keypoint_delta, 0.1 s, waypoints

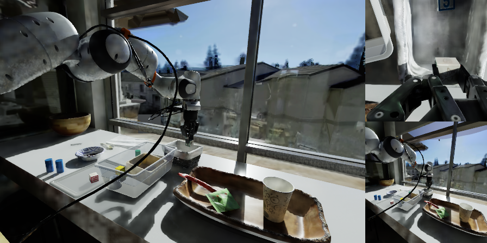R 43 305 894, 0 100 -1, 62 1 78, 30. Camera 435, 0 22 97, 100 -2 0

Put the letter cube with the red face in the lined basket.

R500515500519500523481500477
